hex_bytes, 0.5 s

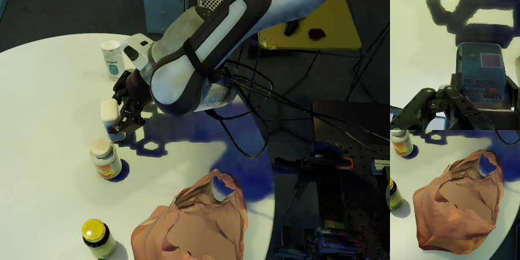R -186 757 519, -63 76 -12, 21 2 -98, 58. Camera 815, 0 84 54, 100 0 0

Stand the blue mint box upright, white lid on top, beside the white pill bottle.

84880484880B7FF801CA7
